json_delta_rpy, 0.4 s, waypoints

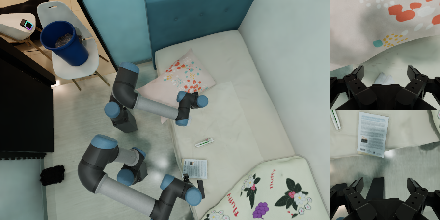R 375 -388 303, 0 0 -100, -17 -98 0, 85. L 586 145 156, -11 24 -97, 99 10 -9, 85. Camera 296 -181 1401, 7 26 -96, 96 -27 0

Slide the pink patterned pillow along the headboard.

{"right": {"position": {"x": 0.1, "y": -0.2, "z": 0.2}, "rotation": {"roll": 0.0, "pitch": 0.0, "yaw": 0.1}}, "left": {"position": {"x": 26.7, "y": -13.3, "z": -43.8}, "rotation": {"roll": 3.4, "pitch": -4.6, "yaw": 17.4}}}
